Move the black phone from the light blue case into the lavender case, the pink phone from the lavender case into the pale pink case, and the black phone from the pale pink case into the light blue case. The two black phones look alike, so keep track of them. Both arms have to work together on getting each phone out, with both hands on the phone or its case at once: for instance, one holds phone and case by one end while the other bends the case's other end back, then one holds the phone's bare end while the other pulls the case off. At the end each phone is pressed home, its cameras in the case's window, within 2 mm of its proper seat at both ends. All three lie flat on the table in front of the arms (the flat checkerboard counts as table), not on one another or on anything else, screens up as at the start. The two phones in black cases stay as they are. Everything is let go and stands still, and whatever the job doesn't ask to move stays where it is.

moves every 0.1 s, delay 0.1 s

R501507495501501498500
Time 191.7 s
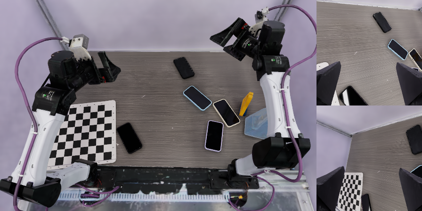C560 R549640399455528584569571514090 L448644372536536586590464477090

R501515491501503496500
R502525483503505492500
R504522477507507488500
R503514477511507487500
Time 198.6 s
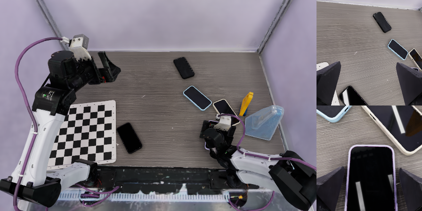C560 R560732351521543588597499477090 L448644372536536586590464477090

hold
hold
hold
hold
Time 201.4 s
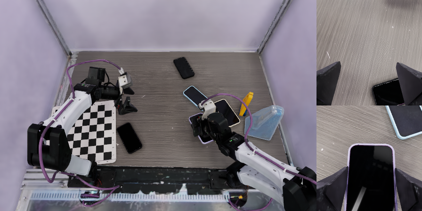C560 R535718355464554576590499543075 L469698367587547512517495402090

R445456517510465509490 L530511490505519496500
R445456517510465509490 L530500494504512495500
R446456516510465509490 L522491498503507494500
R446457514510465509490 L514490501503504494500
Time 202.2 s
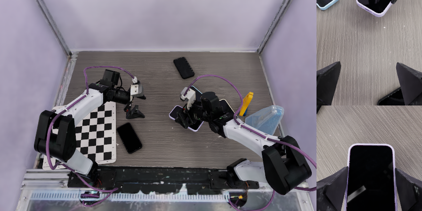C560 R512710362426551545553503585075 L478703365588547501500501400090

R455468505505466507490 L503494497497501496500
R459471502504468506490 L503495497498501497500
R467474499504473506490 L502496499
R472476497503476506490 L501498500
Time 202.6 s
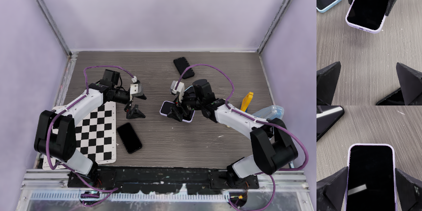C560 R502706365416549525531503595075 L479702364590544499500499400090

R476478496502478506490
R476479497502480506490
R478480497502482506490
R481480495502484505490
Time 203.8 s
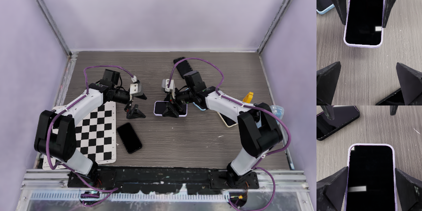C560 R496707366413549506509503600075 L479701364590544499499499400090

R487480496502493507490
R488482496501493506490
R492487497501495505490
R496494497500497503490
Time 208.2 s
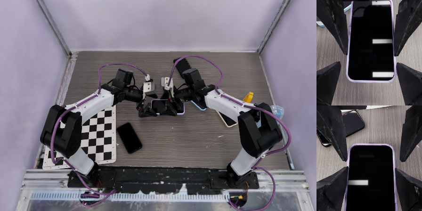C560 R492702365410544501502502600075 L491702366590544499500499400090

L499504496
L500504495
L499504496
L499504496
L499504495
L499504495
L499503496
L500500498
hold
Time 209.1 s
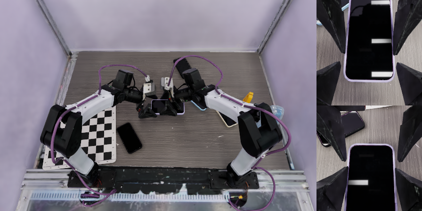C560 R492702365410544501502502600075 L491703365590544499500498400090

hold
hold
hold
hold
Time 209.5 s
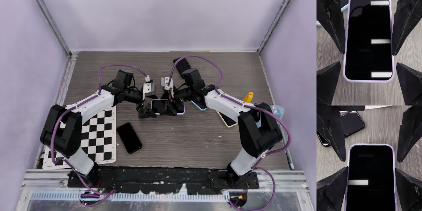C560 R492702365410544501502502600075 L491703365590544498499497400090

hold
L500500500501500501460
L500500500501500501460
L500500500500500501460
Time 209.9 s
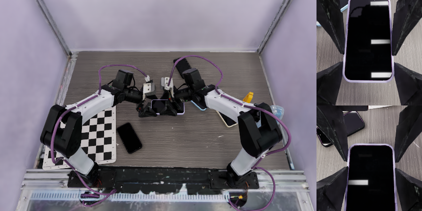C560 R492702365410544501502502600075 L491703365590544498499497400077

L500500500500500501460
L500500500500500501460
L500500500500500500460
R501499500500500507490 L499502500500500494490
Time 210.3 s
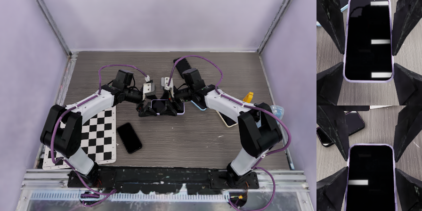C560 R492702365410544501502502600075 L491703365590544498499497400075

R502498501500500514490 L499504500500500488490
R503496501500500520490 L499505500501500482490
R502488503501500525490 L501500503502500477490
R502479508503500528490 L501495508504500474490
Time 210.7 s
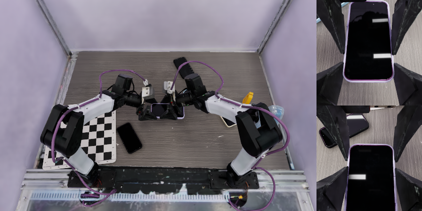C560 R493707362406534500502506600075 L491708362593535496498494400075

R502476511505501530490 L500493510504499474490
R501474512505500530490 L500493511505498474490
R500473511507500531490 L499494511505497475490
R499471510508499525490 L499490510506497481490
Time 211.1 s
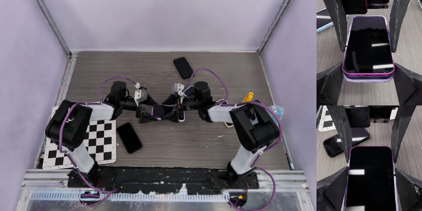C560 R494708362401513503504510599075 L491711362599514496497490401075

R498469508510499519490 L500486508508497486490
R498468505510499514490 L500484506508497490490
R498470504510499510490 L499485504508498494490
R498477503507499507490 L499491504506498497490
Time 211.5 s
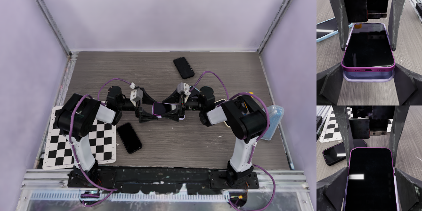C560 R495704364400500504504507600075 L491708364600503497497494400075

R498484502505499504490 L499497503503498498490
R498487501504499503490 L499500502502498499490
R498489501503499503490 L499502502
R498491501503499502490 L499503501
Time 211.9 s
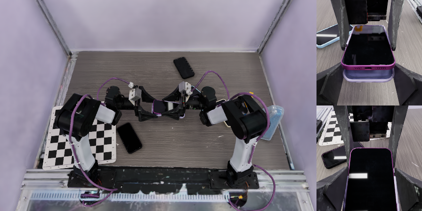C560 R495702365400498504503504600075 L491706365600501498498497400075

R498492501 L499504501
R498494501 L499506501
R498495501 L499507501
R498495501 L500507500
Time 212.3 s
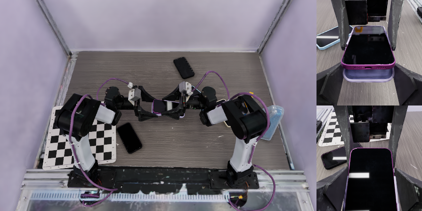C560 R495702365400497503503503600075 L491705365600500498498498400075

R498495501 L499506500
R498495501 L499506500
R498495501 L500506500
R498495501 L500506500
R498496501 L500507500
R499497501 L500507499
R499497500 L500508499
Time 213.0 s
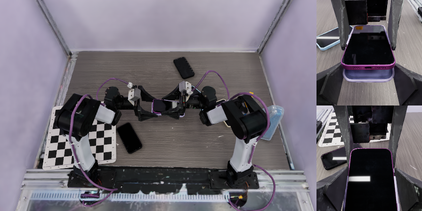C560 R494701365400497503503502600075 L491705365600500498498499400075

R499498500 L500508499498499502490
L500508499497500502490
L500508499497500502490
L500508499497500502490
L500508498497500502515
L500508498497500502516
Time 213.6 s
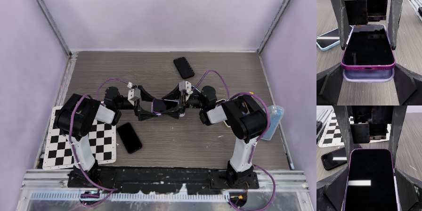C560 R494701365400496503503503600075 L491705365600500498498499400075

L500508499497500502515
R504507501 L501502500
R508516503498505497490 L501495502
R508518504497505497490 L501493502
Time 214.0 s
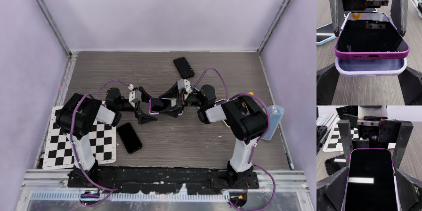C560 R492696364400493498498500600075 L491709364600503498498496400089

R507518503497504497490 L501492503
R506515504497504498490 L501490503501499501500
R504511504498504498490 L501489502502499504500
R501509503498503499490 L501486503502500510500
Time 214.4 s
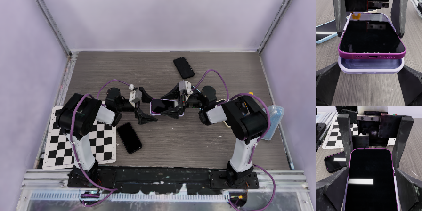C560 R494699364400495500500501600075 L491710364600504498499494400089

R500507502 L502483504504501515500
R499503501 L501484504503501519500
R499503500 L499492500500501523500
R499503500 L496502495496500526500
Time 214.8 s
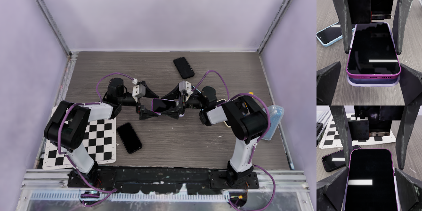C560 R494699364400495503503501600075 L492702366599515499499500400089

R499503499 L495505494495500528500
R499503498 L493502494497500528500
R499500498 L492497494498501528500
R500498498 L492495493499501526500
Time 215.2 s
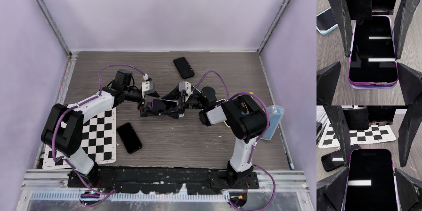C560 R494701365400496503503503600075 L493701367592539499499498400089

R500498499 L492495493498501524500
R500498499 L494501494498500519500
R500498498 L496505495497500514500
R500498498 L497508497497500509500
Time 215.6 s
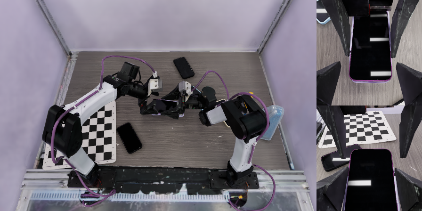C560 R494701365400496503503503600075 L493698365581559499499499400089

R500498499 L498505500498500505500
R500498499 L500501502
R500498499 L502497503
L503495504
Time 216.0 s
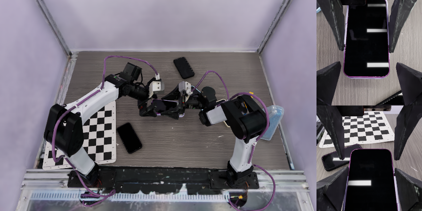C560 R494701364400496502502502600075 L491700364577563498500497400089

L504495504
L504495504
L503497502
L502499500
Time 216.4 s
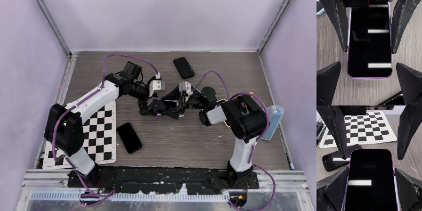C560 R494700364400496502502502600075 L492699365578563499500498400089

hold
hold
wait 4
L501499499499501499466
L501499500499501499466
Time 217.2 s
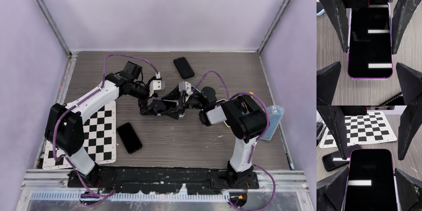C560 R494700364400496502502502600075 L492699365578562498499498400081

L500500500500500499475
L501500500500500499485
L501499500500500499485
L501500500500500499485
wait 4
L502497500500500502490
R500501500 L503494500500500505490
L504491500500500509490
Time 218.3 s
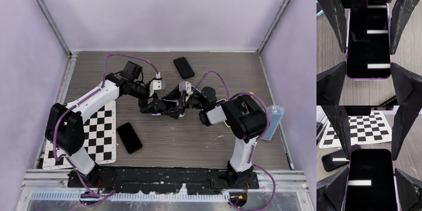C560 R494700365400495503503502600075 L492699365578563497499497400071

L505487501501500512490
L505487500501500513490
R498502499 L505486499501500513490
R498502498 L503487499501500510490
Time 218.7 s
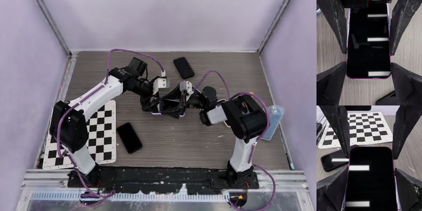C560 R494700365400495503503502600075 L493697365572570497499496400071

R498502498 L501488499501500508490
R498502499 L496491499501500506490
R499502499 L494491499501500504490
R504504499 L489489499501500503490
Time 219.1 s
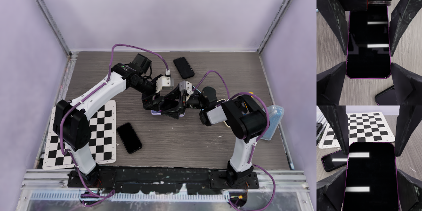C560 R494700365400495503503502600075 L494694365567574496499496400071

R510506501 L484486500502500503490
R516508501499500498490 L479482500502500502490
R521511502 L475479499
R526514501498500497490 L468475498
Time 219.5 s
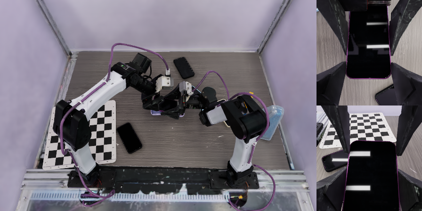C560 R494699364400494502502500600075 L494693365568573496497497400072

R531518500498500496490 L462471497501499503490
R529517500498500496490 L461468497502499503490
R526515500499500497490 L464465496503499502490
R518514509498505496490 L460465495504500501490
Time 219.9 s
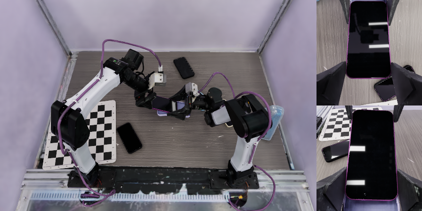C560 R502704365400497503503501600075 L485689366566575495499494400072

R511513517498511496490 L454467495504500501490
R506511517497511496490 L460472495503501501490
R502509523497515496490 L459475493502502500490
R501507528498519496490 L459478490502503500490
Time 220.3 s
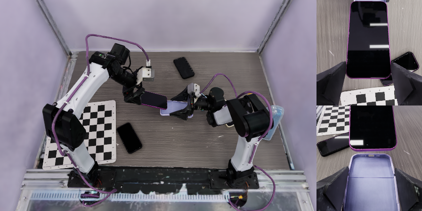C560 R504707368400500509509501600075 L474684369565576498500496400072

R499506531498520496490 L457480488501503499490
R497506536498524496490 L459480489
R496506542498527496490 L465479488502503499490
R496505549499530496490 L479480486502504499490
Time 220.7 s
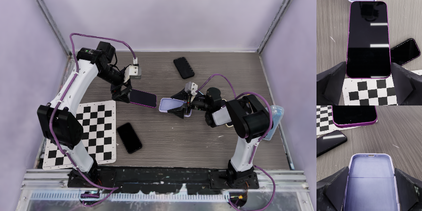C560 R503710374404505526526503596075 L461683370565576498501496400072

R496504553499531495490 L488482485501503499490
R497504556499532495490 L495485485
R499508556498533495490 L497485487
R500513555496534495490 L497485488
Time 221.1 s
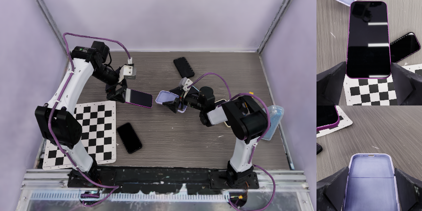C560 R499709385413508548549501587075 L459683369565576496499496400072

R502517555495534495490 L497485488
R502516555494534495490 L501494491501499496490
R503513554494534496490 L505506495501497494490
R504512550495532497490 L511526499500494491490
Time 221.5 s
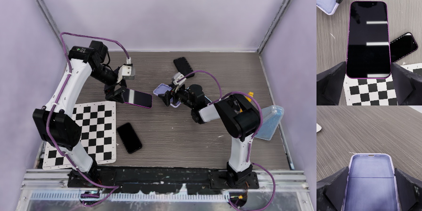C560 R496712398429514569570500572075 L459679367567574498498499400072

R506512544494530498490 L516543505499492489490
R508513539494527498490 L518548511499491488490
R508512536494525499490 L521545517503490486490
R506510535495524499490 L524542520505489485490
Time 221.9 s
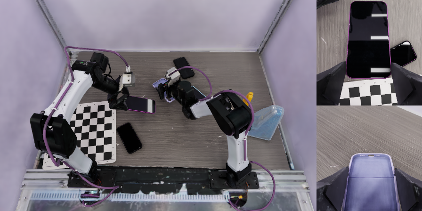C560 R495715408447518583584499555075 L462693364574568500505494400072

R505510534495524500490 L526541519507489484490
R506509526496519500490 L521526518506492487490
R506509526496519500490 L522526519507492486490
R506509527496520500490 L523526519508492486490
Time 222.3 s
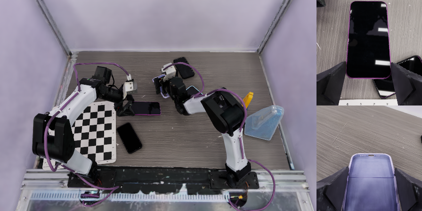C560 R495716414459521589591498542075 L466703366579560507513495401072

R503508531496521501490 L524538515507491485490
R504508524497517501490 L520528513506493488490
R506511524496519501490 L519526517508493488490
R506512527496521501490 L518530519508493489490
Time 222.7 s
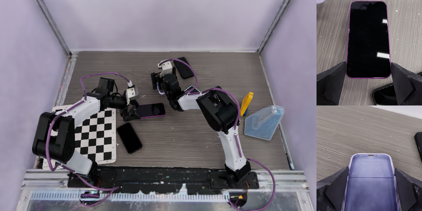C560 R494717420473523593596498529075 L471713368585550516520497402072

R504510529496522501490 L516537514506494490490
R504517530496523501490 L512543509503495493490
R506524528495524500490 L508535510504496495490
R508524523495521500490 L506523511506497496490
